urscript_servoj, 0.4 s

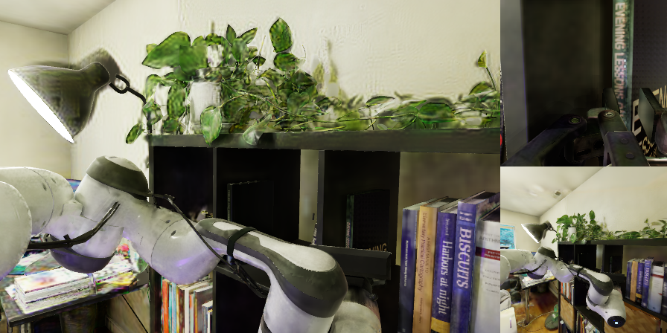R joints 46 93 -67 -123 -158 69 75, 688 -110 104, 86 47 20, 48 -88 -1, 21. Camera 23 -448 346, 72 69 -7, 70 -72 1
servoj([0.8090, 1.6228, -1.1713, -2.1484, -2.7660, 1.2080, 1.3120])
rq_move(193)

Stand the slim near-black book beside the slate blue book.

servoj([0.7663, 1.6377, -1.1827, -2.0956, -2.7678, 1.2138, 1.3027])
rq_move(192)
